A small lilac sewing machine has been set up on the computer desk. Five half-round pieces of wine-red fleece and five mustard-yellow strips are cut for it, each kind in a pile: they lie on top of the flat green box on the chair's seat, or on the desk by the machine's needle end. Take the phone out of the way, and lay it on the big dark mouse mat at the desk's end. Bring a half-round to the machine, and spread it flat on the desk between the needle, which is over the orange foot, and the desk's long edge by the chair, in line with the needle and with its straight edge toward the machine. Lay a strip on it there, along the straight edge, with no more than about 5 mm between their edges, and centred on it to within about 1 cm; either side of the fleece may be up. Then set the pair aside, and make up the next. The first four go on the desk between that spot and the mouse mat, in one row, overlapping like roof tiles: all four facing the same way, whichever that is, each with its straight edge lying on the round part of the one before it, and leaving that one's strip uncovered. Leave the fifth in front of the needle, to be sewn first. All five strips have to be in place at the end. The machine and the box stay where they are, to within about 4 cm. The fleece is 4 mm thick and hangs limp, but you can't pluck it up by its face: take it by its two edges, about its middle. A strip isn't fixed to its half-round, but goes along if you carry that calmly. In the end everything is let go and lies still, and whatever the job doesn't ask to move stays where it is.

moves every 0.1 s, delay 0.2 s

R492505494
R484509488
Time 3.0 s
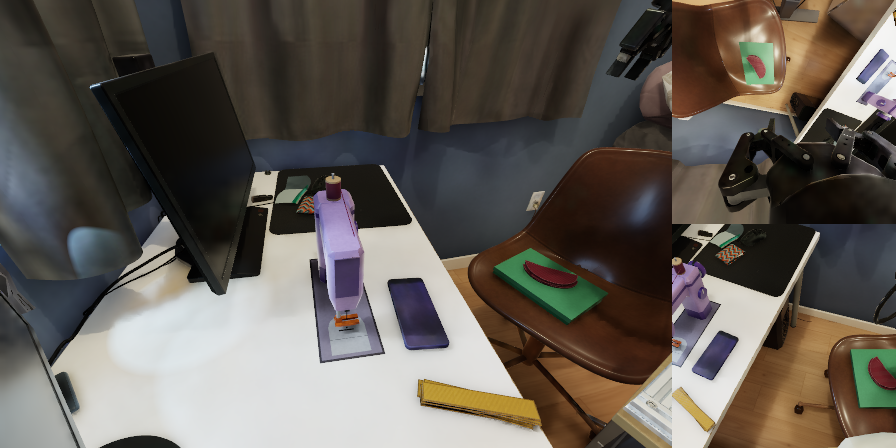C533 R642527415477596513415486449088e681444290

R474515481500502499500
R466517477500504499500
R462518474500506499500
R461518472500507499500
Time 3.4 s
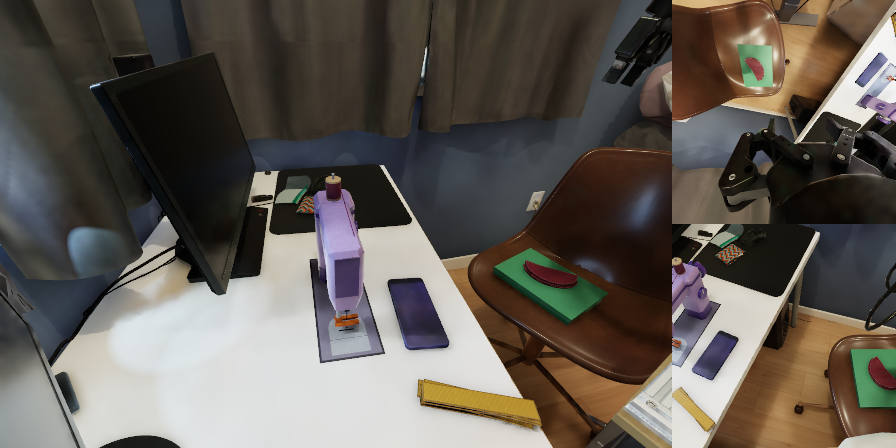C533 R636532410479597511414488450088e680444289

R462518472501507500500
R463518472501507500500
R463518472500508500500
R463518472500508500500
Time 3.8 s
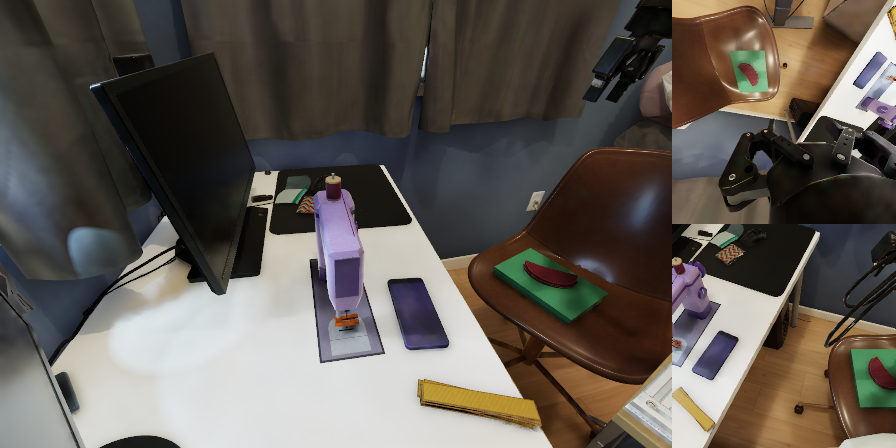C533 R626538403482598511412489453088e680444288

R463518472500508500500
R463518473500508499500
R463518473500508499500
R463519473500508499500
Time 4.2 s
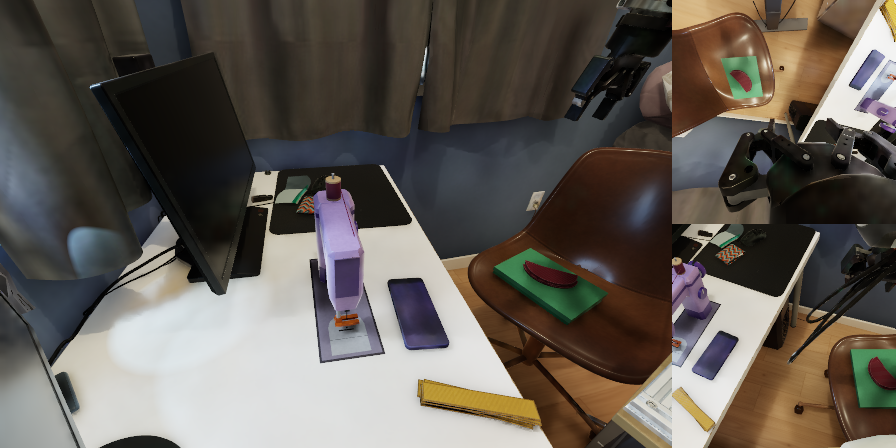C533 R616544395485598510409491459088e678444287

R463520474499508499500
R463521475499508499500
R462522475499508499500
R462522476498508499500
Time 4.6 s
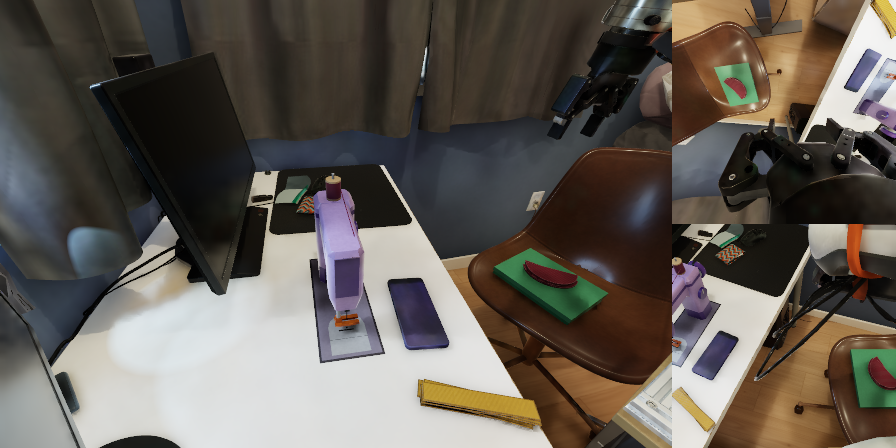C533 R606549386489599510407493464088e677444287

R461523475498508499500
R461523475498508500500
R460523475498507500500
R460523475497507499500
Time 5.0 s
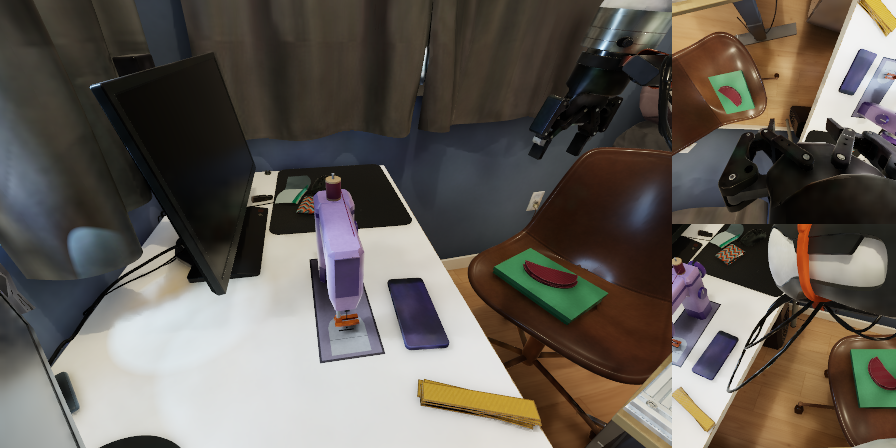C533 R596556378491599509405495470088e673442290

R460522475497508499500
R458521476497508499500
R456520476497508499500
R455521476496507500500
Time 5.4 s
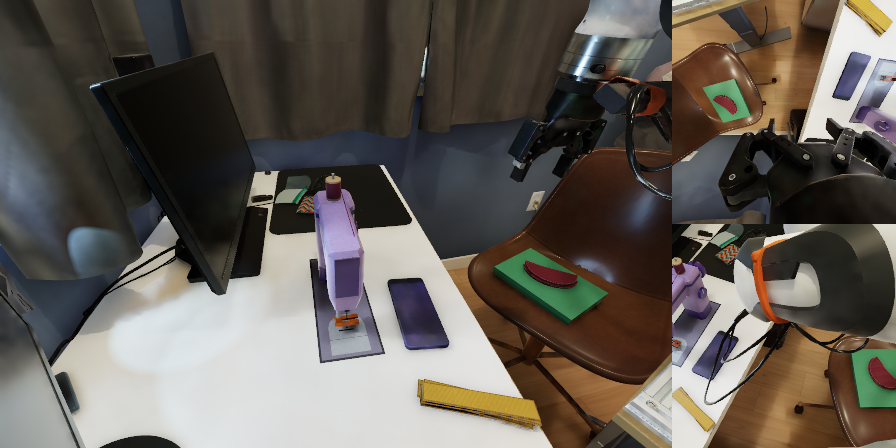C533 R586563370494599508403496475088e667441295

R454521475496507500500
R455522475496508500500
R455522475496508499500
R455522475496507499500
